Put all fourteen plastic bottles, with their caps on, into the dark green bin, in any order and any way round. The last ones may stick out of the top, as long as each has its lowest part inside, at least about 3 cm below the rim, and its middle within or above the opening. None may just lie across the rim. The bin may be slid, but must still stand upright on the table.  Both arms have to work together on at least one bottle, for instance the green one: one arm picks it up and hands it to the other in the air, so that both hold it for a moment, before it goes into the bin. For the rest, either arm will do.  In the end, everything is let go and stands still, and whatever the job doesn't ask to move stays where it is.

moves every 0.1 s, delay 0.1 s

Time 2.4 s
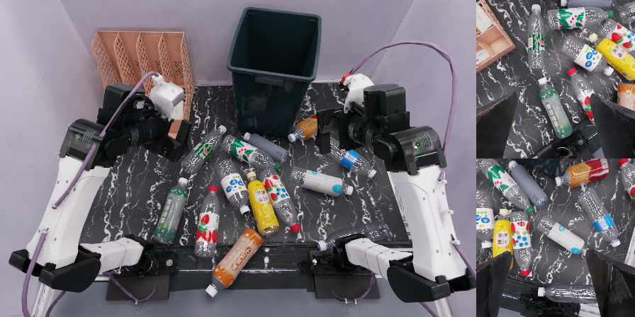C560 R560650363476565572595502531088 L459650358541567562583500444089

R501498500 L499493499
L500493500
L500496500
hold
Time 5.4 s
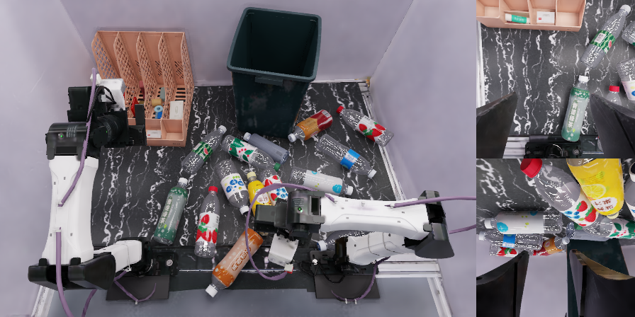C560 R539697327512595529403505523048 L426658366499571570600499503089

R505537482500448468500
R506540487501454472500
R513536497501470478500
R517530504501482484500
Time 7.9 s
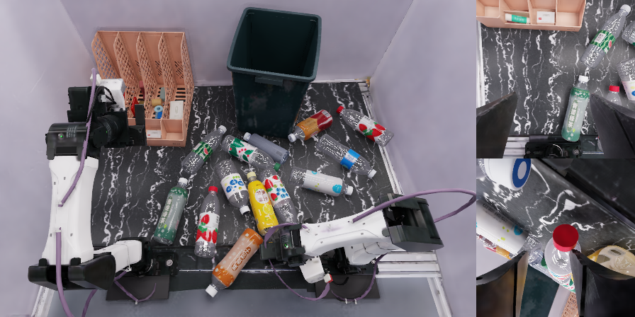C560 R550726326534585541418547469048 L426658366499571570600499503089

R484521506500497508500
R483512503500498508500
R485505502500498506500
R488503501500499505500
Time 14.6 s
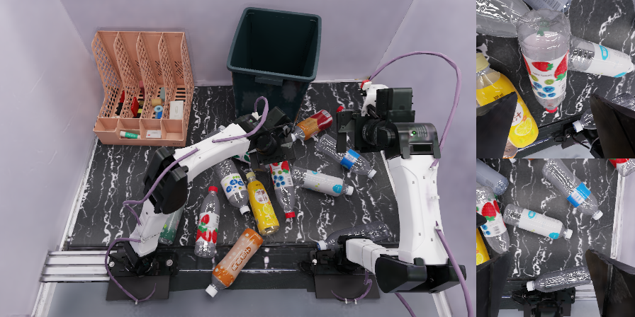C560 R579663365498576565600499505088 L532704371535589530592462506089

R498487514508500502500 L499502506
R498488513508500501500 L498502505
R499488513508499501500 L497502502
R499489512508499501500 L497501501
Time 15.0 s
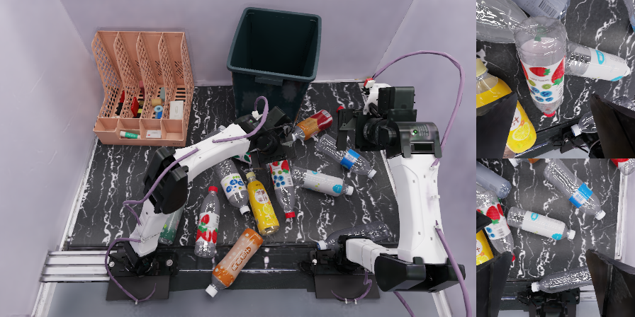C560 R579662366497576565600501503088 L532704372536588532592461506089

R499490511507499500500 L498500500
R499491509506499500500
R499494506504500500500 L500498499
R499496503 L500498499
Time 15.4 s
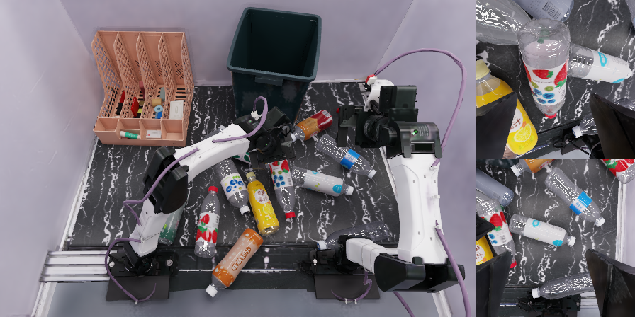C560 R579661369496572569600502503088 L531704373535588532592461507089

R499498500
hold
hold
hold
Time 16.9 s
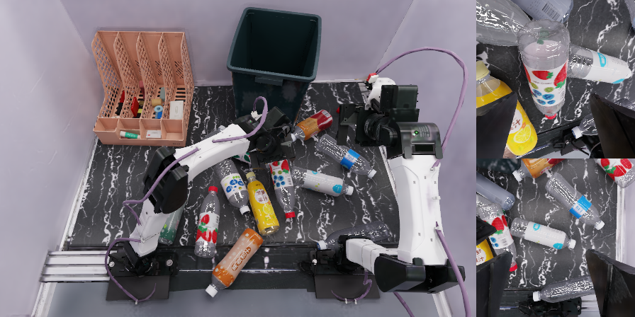C560 R579659369496571570600502503088 L532705373535588533592460507089

L513553516
L513551513
L509534509
L507519508
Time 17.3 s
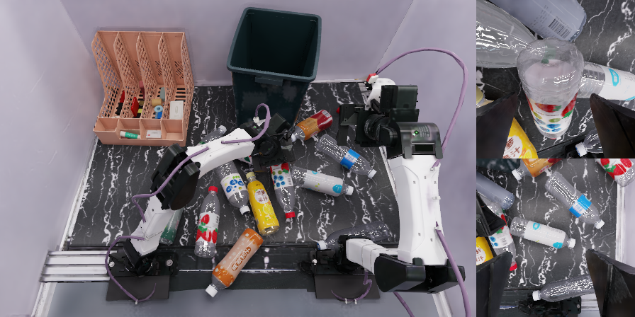C560 R579660369497571570600502503088 L534717377534588532592462508089

L505512505
L503512504
R498496503505506501482 L502513503
R496492506509512502482 L501513503
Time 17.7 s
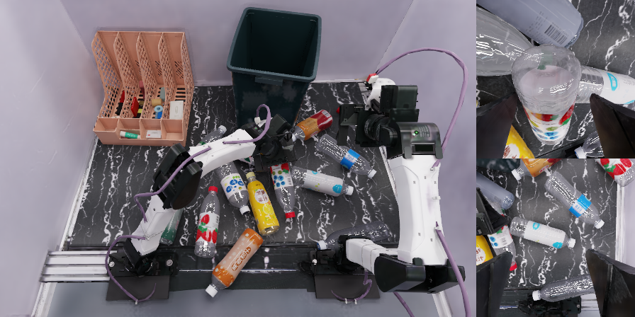C560 R579660369497571570600502502086 L535717378535587533591460507089

R482485506519518508486 L501513502
R470482506528523513500 L500512501
R457480501534524525500 L499508500499500501460
R451474500539526535500 L499503499500501500460
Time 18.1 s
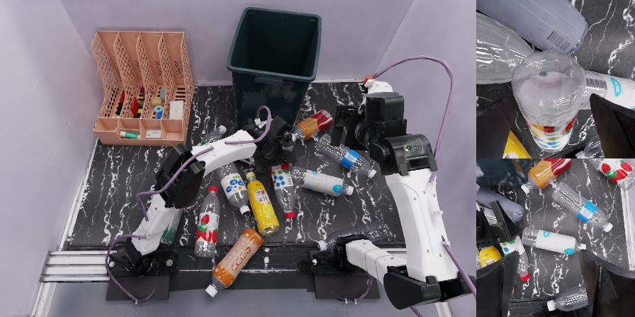C560 R571657367500560580599508494070 L536720379535588533592461508084

R452472498539525545500 L500499499500501500460
R453472498536524552500 L500498499500501500460
R455474495530520558500 L498489495497499499460
R456477494525516561500 L496482491494498499460
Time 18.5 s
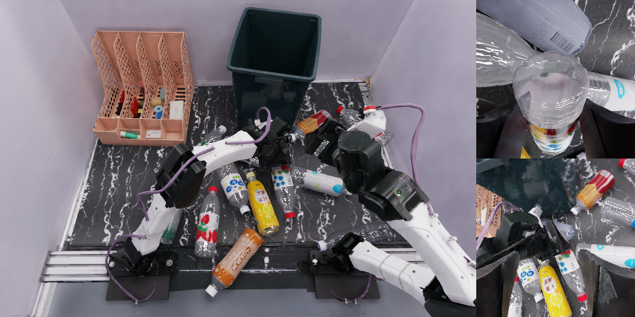C560 R550652361491527596585553493070 L535721379535588533592461508056

R462484498519511555500 L490470491484489493490
R467489503514508548500 L484456493476481487490
R482495513508507530500 L477450502471471482490
R493501519504506515500 L472447508470465479490
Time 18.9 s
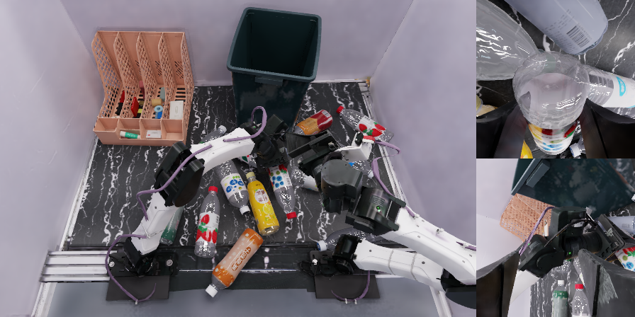C560 R538650359488510599556583499070 L532721377534591524589460522056

R498504517502504505500 L466431514474460478490
R499508512 L461421515477457478490
R495510505 L457414516478455477490
R494510502499498498500 L455412518479455475490
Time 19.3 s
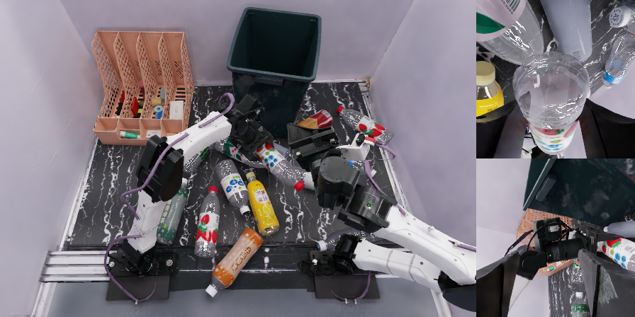C560 R538648363493506600547588499070 L520706386543588520564455563056

R494511502498498498500 L456417513481461474490
R494512502498498497500 L458424508483467474490
R495511502498498498500 L470440498488479480490
R497509502 L481452491493489484490
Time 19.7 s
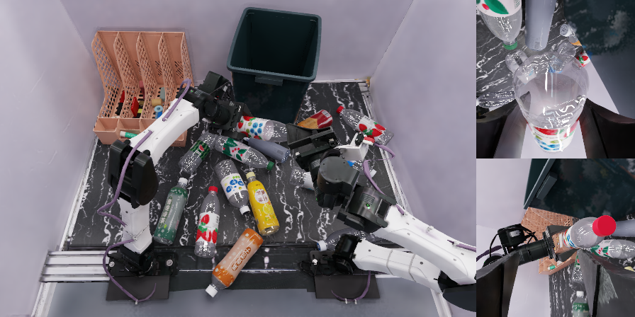C560 R537649363491506599547588499070 L505685395552580529523455586056

R499504502 L493468487496496490490
R500500501 L499479486497500493490
L501484487497501495490
L501485488498501496490
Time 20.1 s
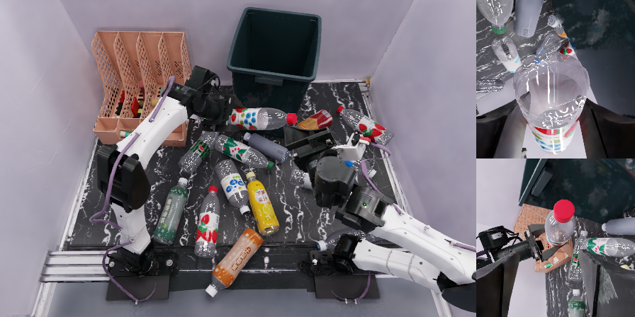C560 R537651363490507599549587498070 L502678395556577530513456589056

L500486489498501497490
L500486490498500497490
L500486490499501497490
L500487493
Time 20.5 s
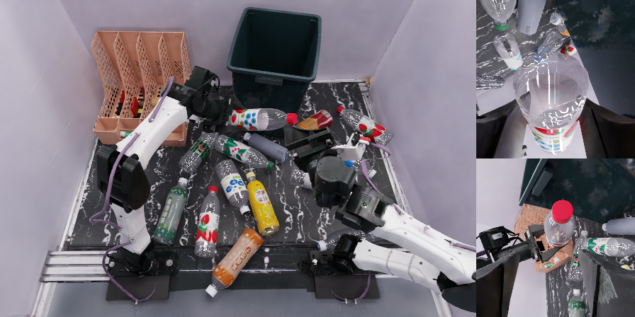C560 R537651363490507599548587498070 L502678394557577528512458590056

L500490496
L500496499
hold
L500503502
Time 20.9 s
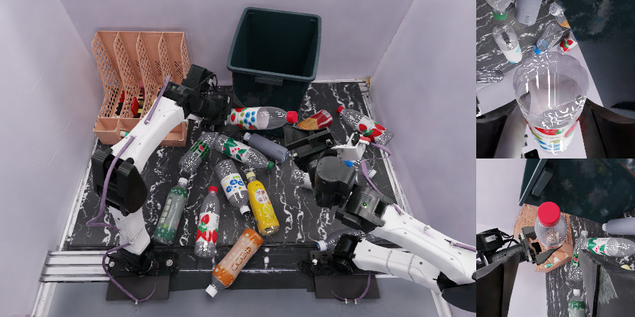C560 R537651363490507599548587498070 L502674392559575528512457589056

L500503502
L500502502
L501502502
L500502502
L500502502
L501502502
L500502502
L500502502
R499500512500501499500 L500502502
R498500524500501498500 L500502502
R496502540 L501502502
R491501547500497497500 L500502502
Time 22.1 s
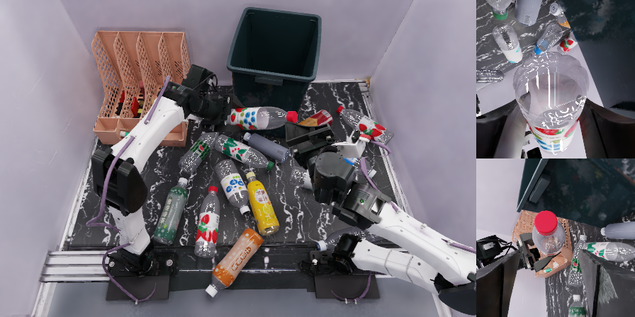C560 R538653370496509600549587494070 L502674392559575528512457589056

R488496541501495498500 L500502502
R486489531503493500500 L500502502
R487486515504492501500 L501501502
R491483505504494501500
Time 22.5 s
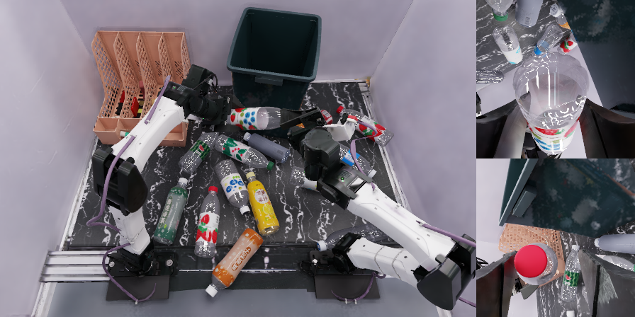C560 R537657382497513599552585491070 L502675392559576528512457590056

R493484500504495501500
R494486499503496500500 L501498500
R495489499503497500500 L501498500
R496490499503498499500 L501498500
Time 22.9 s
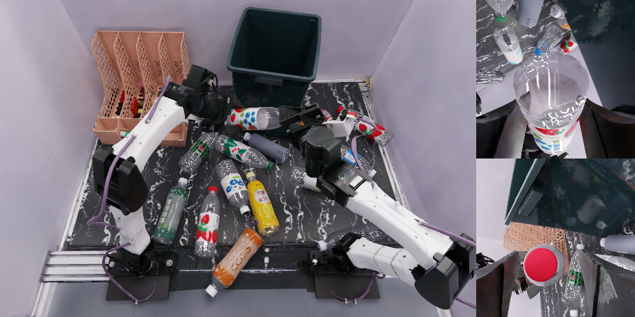C560 R536655383493511599551586494070 L502675393559576528512458590056

R497490499502498499500 L501498500
R498493499 L501498500
R498496499501499500460 L501498500
R499501499500500500460 L501498500
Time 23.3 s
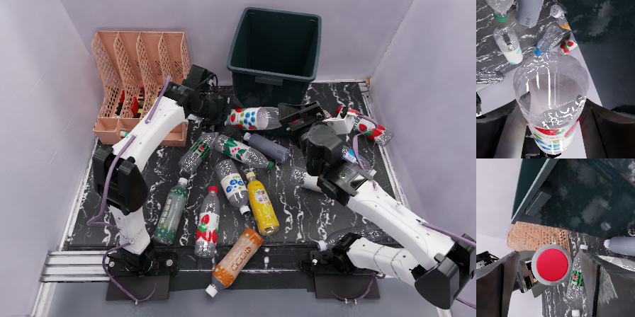C560 R535652383492509599551586497066 L502675393559576528512458590056

R500503499500500500460
R500503499499500500467
R500503500499500500470
R500503500499500500471
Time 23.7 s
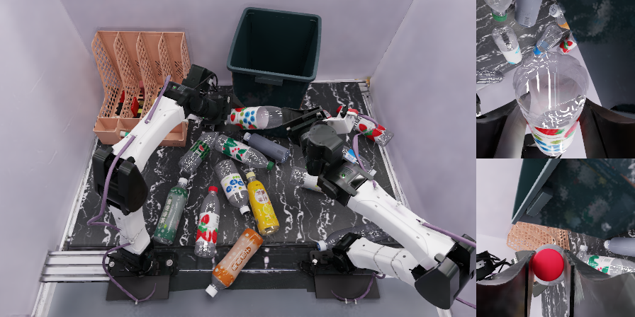C560 R535652383492509599551586497030 L502674393559575528512457590056

R500503500499500500471
R500503500
R500503499
R500503500
R500503500
R500502500
R500502499
R500502500
R500502500
R500502500
R500502499
R500502500
R500502500
hold
L500500500500500500534
L500500500500500500534
L500500500500500500532
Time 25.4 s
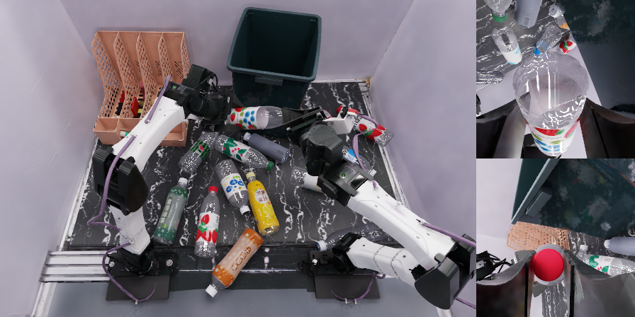C560 R535653383492509599551586496030 L502674393559575528512457589071

hold
R500497500 L494497494498500501500
R500497500 L488493487496501502500
R500497501 L474478478496502503500
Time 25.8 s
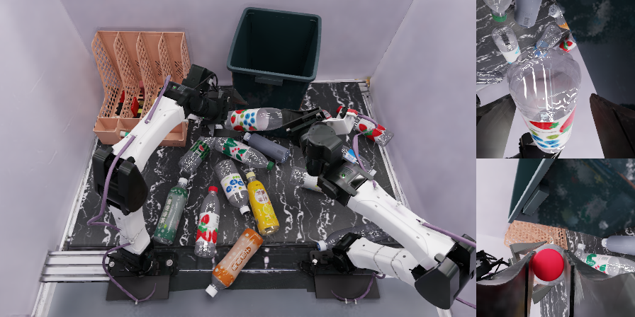C560 R535653383492511599552585495030 L502675393559576528512457590088

R500497501 L461462470496504504500
R496491501502498505490 L443445468506508507500
R492484501502495508490 L432435465515512510500
R487464504503492516490 L428453466526519518500
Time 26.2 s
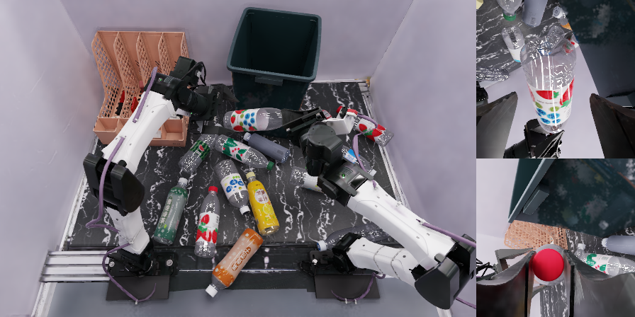C560 R535653383491511599552586496030 L492665390556578529515456589088

R483444507505490523490 L429474469532523526500
R489419518508493526490 L431497471533526534500
R495409525510495526490 L432510474532526539500
R509414540510504517490 L431517476529526543500
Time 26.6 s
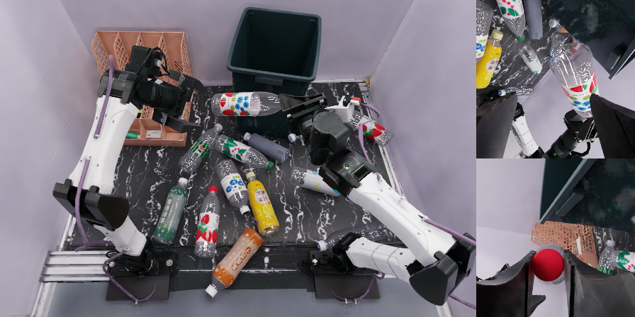C560 R531638386483503599534594503030 L472652383548575545539436566088

R520424550510511508490 L430517478528526545500
R530439560507518497490 L430513480526526547500
R536449564506522489490 L429511481525525549500
R541461567503524479490 L430509482522524550500
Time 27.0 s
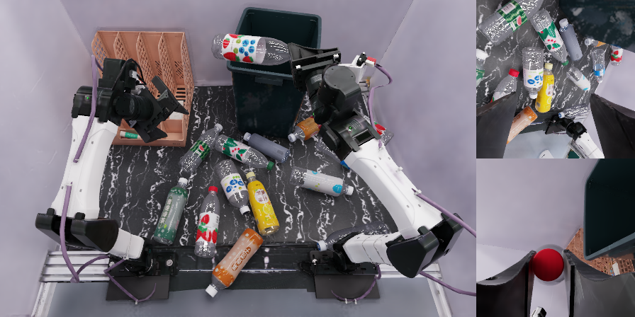C560 R535614403494491599525596510030 L453655375530577557575444536088

R543470567500525472490 L429509483519523551500
R535495560492519461490 L436507485514519547500
R527518553485513452490 L442507487511516542500
R511543544478503447490 L458507491506511531500
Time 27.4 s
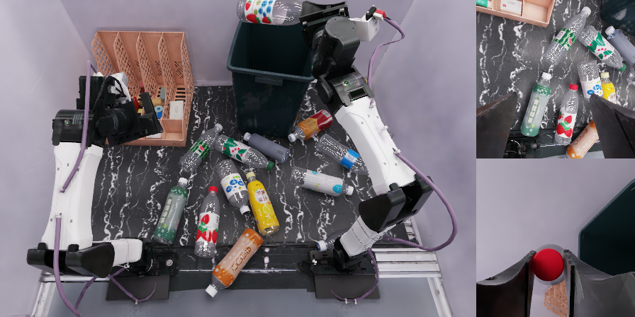C560 R545605425512488599548588505030 L435657368510574567597477511088

R499556538475495446490 L470508493503507521500
R484565534474486449490 L482505498501503513500
R474571531474479452490 L489506501500501507500
R468576528476473457490 L492505502500500505500
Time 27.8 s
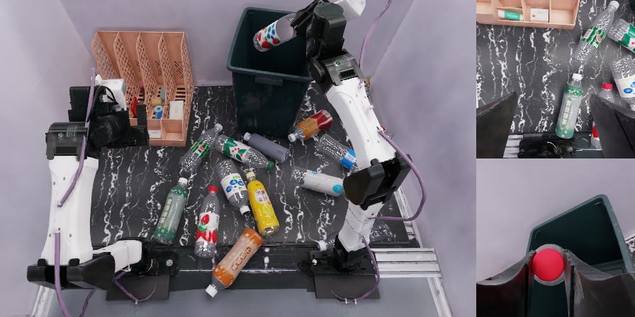C560 R544620439507504600582557492030 L428658365501572570600496503088

R465578525477469461490 L494505502500500503500
R468578517478467466490 L494505501
R472574511480467471490 L494505501
R480571500480467477490 L495504501
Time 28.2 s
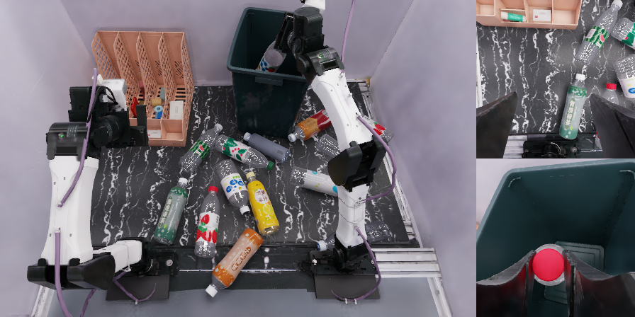C560 R533644447485529595596525508030 L427658365500572570600498502088

R486567493480468481490 L497501500
R493559488481471486490
R497554485481474489490
R501540487486481492490
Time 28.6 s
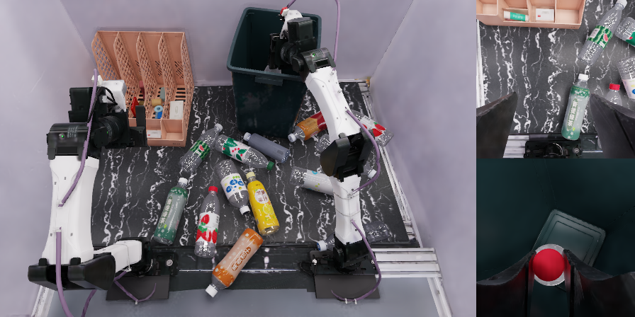C560 R529665447467551579594513531030 L426659366499572570600499502088

R503527491491487495490
R503513493495492497490
R502502496499495499490
R502500498499497499540
